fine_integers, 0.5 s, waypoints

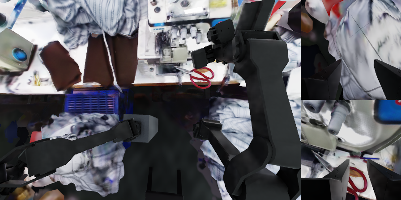R 316 -169 169, 57 10 -81, 30 -95 9, 24. L -194 590 122, -12 30 -95, 88 -41 -24, 44. Camera 35 2 615, 18 13 -97, 4 -99 -13
31602,-16855,16945,-29454,-4939,-9613,2388,-19405,59019,12224,-23922,-14843,-790,4393

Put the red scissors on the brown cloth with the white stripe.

23336,-15378,3770,-27561,-10814,-5207,2424,-19406,59020,12219,-23929,-14854,-807,4501
